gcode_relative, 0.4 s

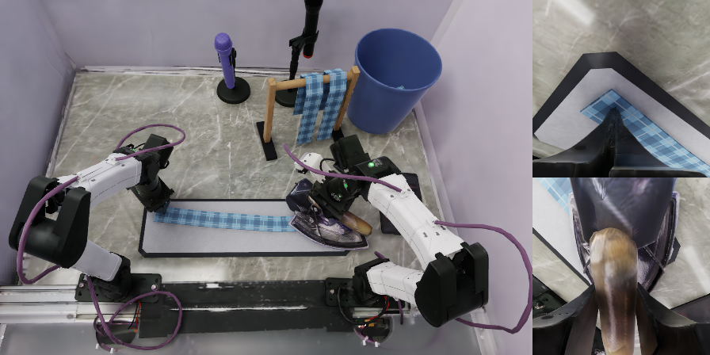R 190 -210 109, 20 31 -93, 84 -54 0, 37. L 210 232 25, 13 11 -98, 69 -72 1, 0. Camera -217 -6 980, 49 -4 -87, 1 -100 6

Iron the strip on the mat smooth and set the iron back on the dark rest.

T1 G91 G1 X22.8 Y-38.8 Z43.3 A3.0 B-1.6 C-10.0 S0.0
